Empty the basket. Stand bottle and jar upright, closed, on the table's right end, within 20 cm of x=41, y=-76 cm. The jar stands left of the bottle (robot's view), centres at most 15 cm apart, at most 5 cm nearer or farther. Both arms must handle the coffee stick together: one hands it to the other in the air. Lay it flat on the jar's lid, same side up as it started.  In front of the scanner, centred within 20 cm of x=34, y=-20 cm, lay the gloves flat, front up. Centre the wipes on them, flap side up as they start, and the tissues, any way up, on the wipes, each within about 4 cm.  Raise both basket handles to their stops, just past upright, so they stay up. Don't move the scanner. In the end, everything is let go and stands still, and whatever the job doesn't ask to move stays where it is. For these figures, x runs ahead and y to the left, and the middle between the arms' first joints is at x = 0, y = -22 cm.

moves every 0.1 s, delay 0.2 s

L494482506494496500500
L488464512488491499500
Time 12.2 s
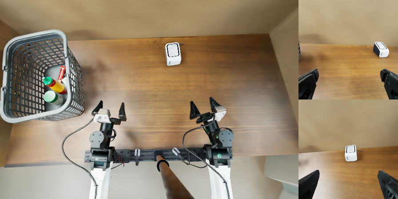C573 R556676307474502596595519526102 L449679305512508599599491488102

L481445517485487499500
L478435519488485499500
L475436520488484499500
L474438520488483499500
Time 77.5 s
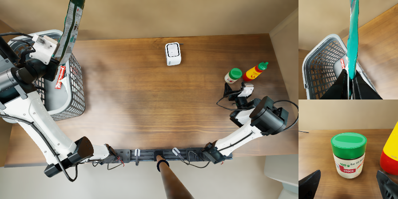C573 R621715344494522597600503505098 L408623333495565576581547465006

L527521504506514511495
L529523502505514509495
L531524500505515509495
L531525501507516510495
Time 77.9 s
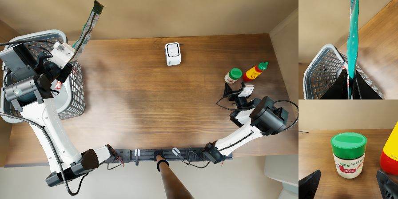C573 R621715344494522597600503505098 L415631335500562578571555456006

L531526499507516509495
L533528499507517509495
L533529499508517509495
L533528499507517508495
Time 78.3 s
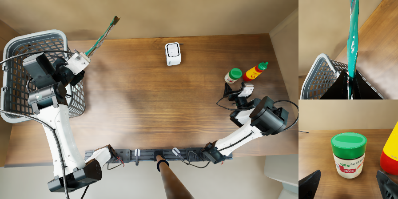C573 R621715344494522597600503505098 L421639338505557582561564452006

L533530498507516508495
L534530498509517509495
L533530497508516508495
L533531496508516508495
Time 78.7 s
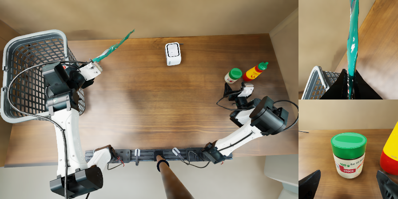C573 R621715344494522597600503505098 L428650340513551585547572450006

L534532497508517508495
L533531496508516508495
L533532495508516508495
L534534496508516508495
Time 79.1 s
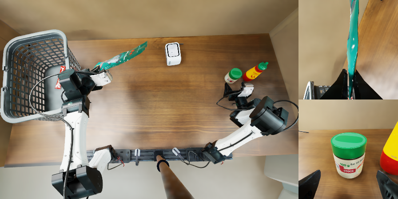C573 R621715344494522597600503505098 L436661341522544587534580451006

L533536496507516508495
L532541496506516508495
L532544496506516508495
L532544495505516508495
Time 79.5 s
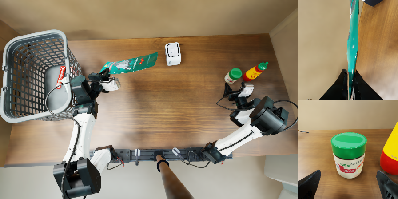C573 R621715344494522597600503505098 L444670343531536588519588457006

L533545494505516507495
L532544494505515507495
L532546493505515507495
L525534492502511506495
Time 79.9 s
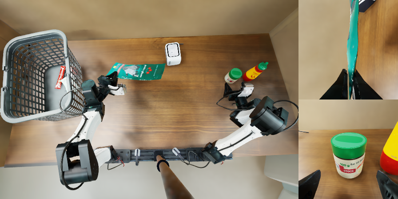C573 R621715344494522597600503505098 L452682344541531586506593464006

L523535491502511505495
L522534493505511505495
L524544492503511505495
L521540489500509504495
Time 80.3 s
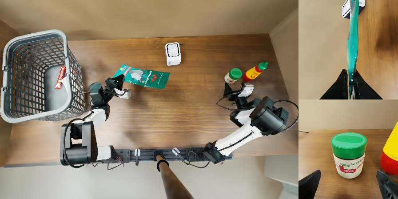C573 R621715344494522597600503505098 L458692346548528583496595470006

L517532489500507503495
L512526491500505502495
L511526490499504501495
L510524490498504501495
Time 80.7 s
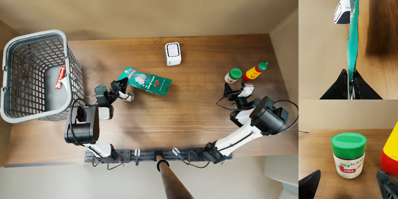C573 R621715344494522597600503505098 L462704346553527581490596474006

L510520490498504500495
L509515490499503500495
L509512491
L509512491
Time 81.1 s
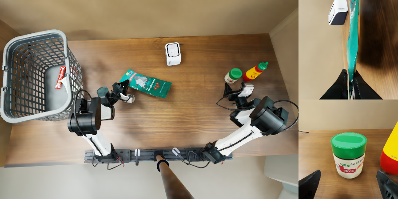C573 R621715344494522597600503505098 L462710346554528580489596474006

L509513491498503500495
L509513491498503500495
L508510491
L508509492498502500495
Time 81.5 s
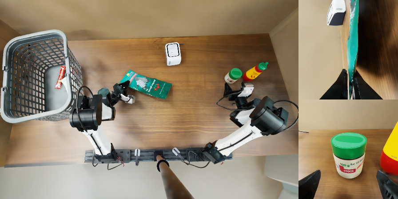C573 R621715344494522597600503505098 L463712345554527580489596475006

L508509492497502500495
L507509491497502500495
L507508492497502500495
L507508492497502500495
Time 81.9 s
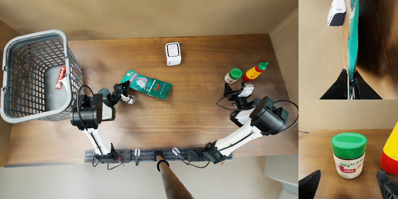C573 R621715344494522597600503505098 L463713345554526580489596476006

L507508492497502500495
L506508492497501500495
L504508493497501500495
L501507494497500500495
L500506496
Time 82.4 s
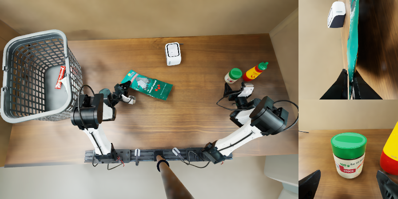C573 R621715344494522597600503505098 L464713345556526579488597477006

L500505496
L500504498
L500503499
L499502499
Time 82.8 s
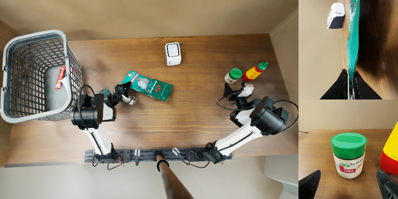C573 R621715344494522597600503505098 L465713344556527579488596476005

L499502499
hold
L499501500499500500540
L499501500500500500540
L499493504503500500525
L499485510506499500500
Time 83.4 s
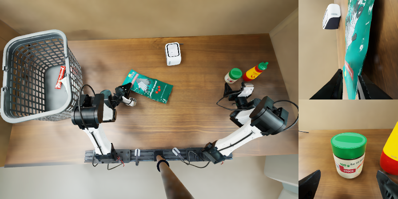C573 R621715344494522597600503505098 L465717342556531577488595470031

L499486509506499500500
L498487509505499500500
L498489508504499500500
L497492504496499503500
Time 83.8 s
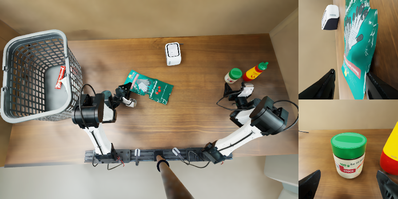C573 R621715344494522597600503505098 L465717341556531577488595470045

L495495499488499507500
L490489491492500507500
L485489484498500507500
L480491476500499504500
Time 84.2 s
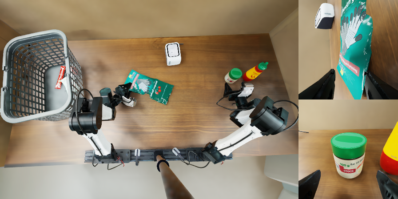C573 R621715344494522597600503505098 L465718340555541572487590459045

L475492467
L474480476497493497500
L477467487494489493500
L477457497493485490500
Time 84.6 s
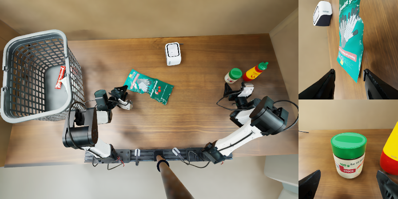C573 R621715344494522597600503505098 L458714334551546573485588455045

L474454502492481488500
L469452509492478488500
L467451510492477488500
L467451510492476488500
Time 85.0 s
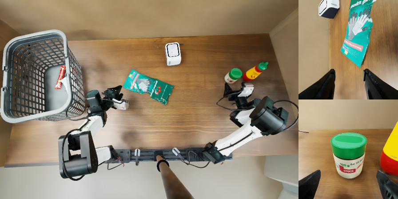C573 R621715344494522597600503505098 L452703330545550574499583445045

L467451509492476488500
L466451508492475488500
L465451508491475488500
L464451507492475488500
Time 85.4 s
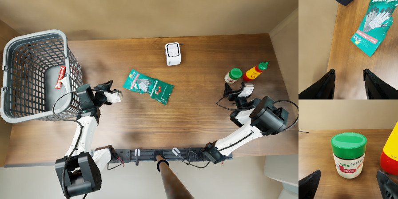C573 R621715344494522597600503505098 L444688332535554576521575437045

L464450507492475489500
L463451505492475489500
L462450505493475489500
L459455504492475489500
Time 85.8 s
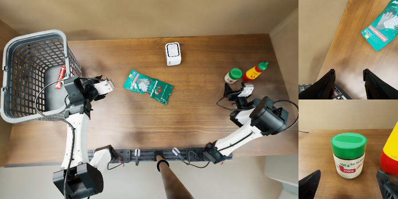C573 R621715344494522597600503505098 L436674333524561576543563436045

L458460503490475488500
L455463503490475488500
L452463502491476489500
L452470501492477490500
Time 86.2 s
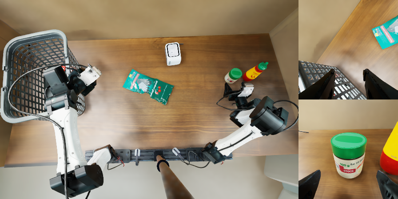C573 R621715344494522597600503505098 L423656333512568572567548443045

L453476500492479491500
L461484500493483492500
L460486500494484492500
L458488498493483492500
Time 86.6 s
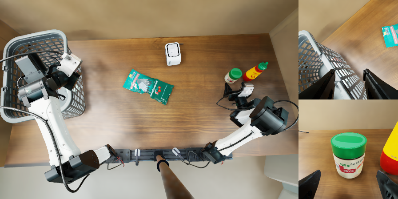C573 R621715344494522597600503505098 L411647332505574567580537454045

L460489498494484493500
L458494498494484493500
L455498497493483492500
L458501497494485493500
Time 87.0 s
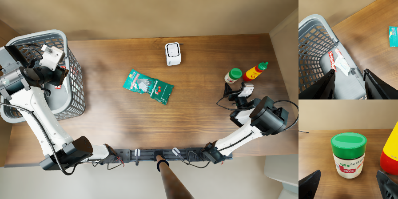C573 R621715344494522597600503505098 L400642332501579562589527464045

L458511499493484493500
L459518498492483493500
L463519498492485493500
L468528500491484493500
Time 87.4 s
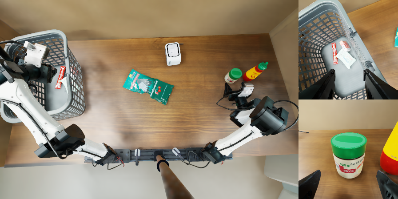C573 R621715344494522597600503505098 L388642331498583556596518477045

L471534504491484493500
L475534504492485493500
L477538506491484493500
L479541507491484492500
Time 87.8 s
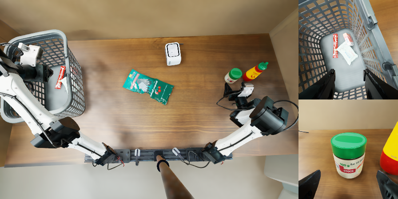C573 R621715344494522597600503505098 L380650332497588548599510489045

L481544508490484492500
L484549509490484491500
L487551509490485492500
L491552508490485491500
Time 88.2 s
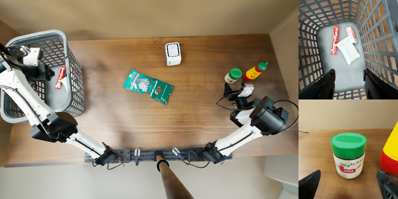C573 R621715344494522597600503505098 L375661335497592540600503502045

L496543504491489492500
L498546505491489492500
L498548506491489493500
L499553506490488492500
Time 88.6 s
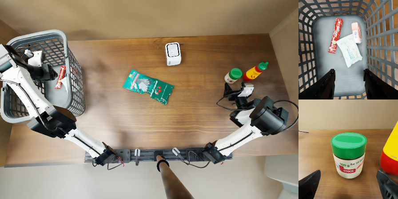C573 R621715344494522597600503505098 L372672338498594534599497515045

L501548504490490492500
L502543502491491493500
L501537502493492495500
L501535502494493495500
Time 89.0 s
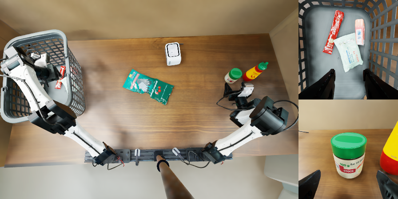C573 R621715344494522597600503505098 L371685341501596527596492526045

L502534500493494495500
L503532499493495495500
L503529499494496496500
L502527499495496496500
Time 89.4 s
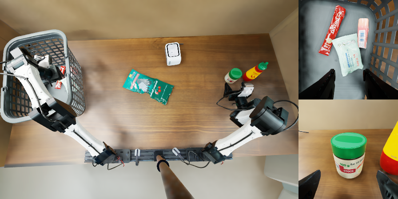C573 R621715344494522597600503505098 L371690343502597525595490531045

L502526499494496496500
L502527498494497496500
L502526499494497497500
L502520499496498498500
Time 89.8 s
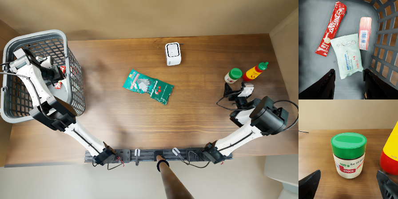C573 R621715344494522597600503505098 L372694343504597523593488534045

L501517498496498498500
L502516497496499498500
L502516496496499498500
L502516496496499498500
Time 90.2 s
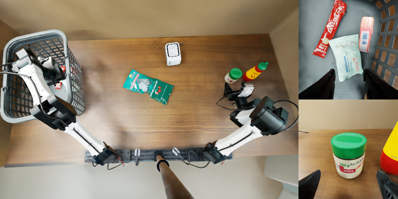C573 R621715344494522597600503505098 L372695344503597523593488535045

L502516496496499498500
L501514497496500498500
L501510498
L501505499
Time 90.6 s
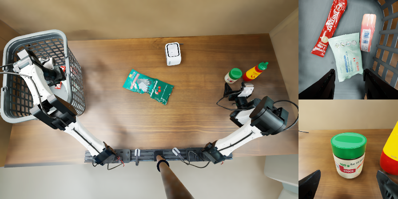C573 R621715344494522597600503505098 L372698343505598521592488536045

hold
L500497500
L500497500
L499497500
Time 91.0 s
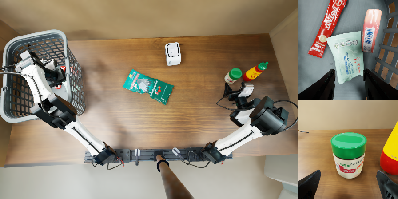C573 R621715344494522597600503505098 L372700343505598519592488536045

L499497501
L499497501
L499497501
L499497501
L499497501
L499497501
L499497501
L499498501
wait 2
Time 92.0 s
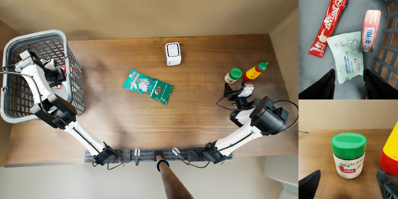C573 R621715344494522597600503505098 L372699343505598520592488536045

hold
L500511500500498501540
L500522501499497501540
L502530498497497501522
L504528497497497500500
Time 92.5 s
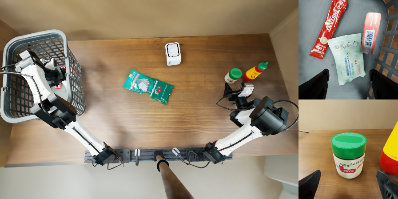C573 R621715344494522597600503505098 L371702344504598521592489537084

L504525496497497500500
L504518496497497500500
L504516496497497500500
L503516497498497500500
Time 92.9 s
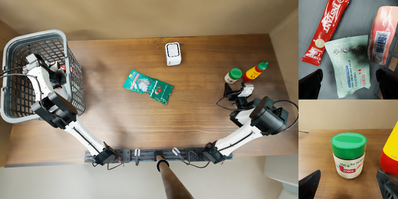C573 R621715344494522597600503505098 L371709345502598519592490539087

L504517496498498499500
L504517495497498499500
L504516495497498499500
L504518496497498499500
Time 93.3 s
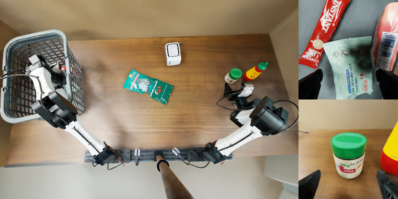C573 R621715344494522597600503505098 L371711345501598519591491540087

L504519495497498499500
L505518495497498499500
L505516494497499498500
L505513495497499498500
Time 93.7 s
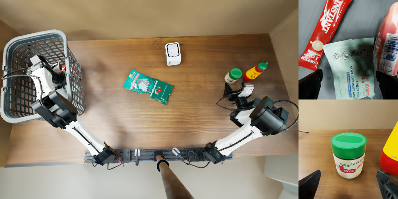C573 R621715344494522597600503505098 L371713345500598519591492541087

L505512495498499498500
L505512495498499498500
L505512495497499498500
L504508497
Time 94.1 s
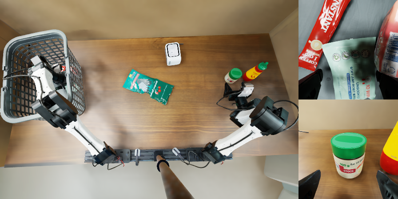C573 R621715344494522597600503505098 L371714345500598519591492541087

L502506498
L502505498
L501505498
L501503499
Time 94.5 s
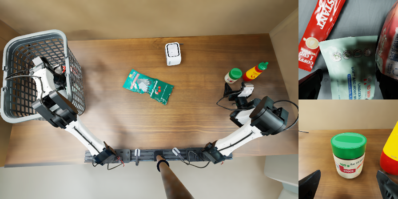C573 R621715344494522597600503505098 L372715345501598518590492542087

L500502499
hold
hold
L500500499500500500495
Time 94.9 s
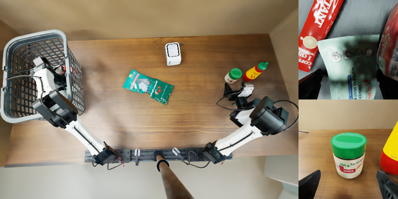C573 R621715344494522597600503505098 L372716344501599517590492542087

L500500499500500500495
L500500499500500500492
L501500500500500500492
L501500500500500500492
L501500500501500500492
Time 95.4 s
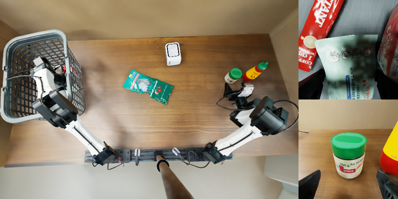C573 R621715344494522597600503505098 L372716344500599516590493542079

L501500500501500500492
L502499500501500499492
L502499500501500499492
L502499501501500499492
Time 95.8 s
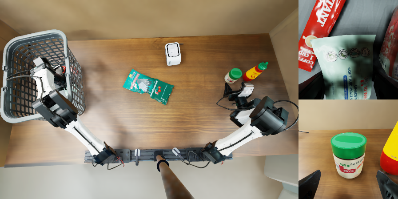C573 R621715344494522597600503505098 L371716344499599516590494543070

L502499501501500499492
L502499501501500499495
L502499501501500499506
L502488498502501499500
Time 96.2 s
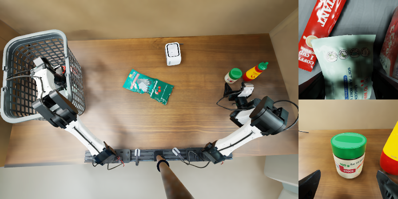C573 R621715344494522597600503505098 L371716344499599516590494543068

L502476496503503500500
L501454492506505502500
L499431490510507505500
L496411493514508508500
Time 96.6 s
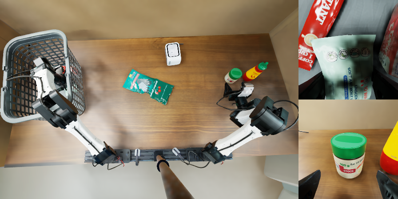C573 R621715344494522597600503505098 L373716343501599515590493542068

L492422498514506508500
L491423496514506509500
L492423494513507509500
L493411492515508510500
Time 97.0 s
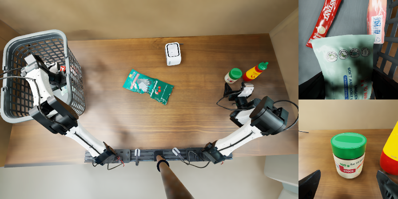C573 R621715344494522597600503505098 L375699339500598521593493536068

L490420499516507511500
L493415498517507512500
L499415493516508511500
L503408490516508511500
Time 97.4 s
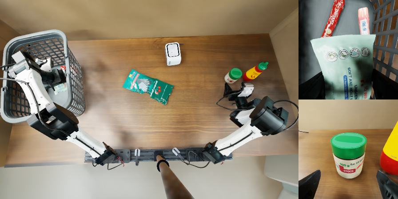C573 R621715344494522597600503505098 L376683336497596528595494530068

L500422493516506511500
L503419493517507512500
L511420489516508511500
L518412488516509512500
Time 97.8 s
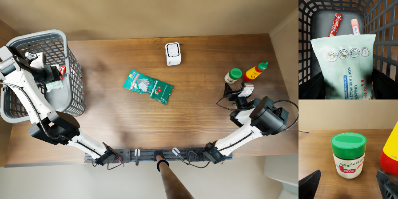C573 R621715344494522597600503505098 L378667333495594535597496524068

L513426491515507512500
L526433495515507512500
L541441496512509510500
L550453500509510508500
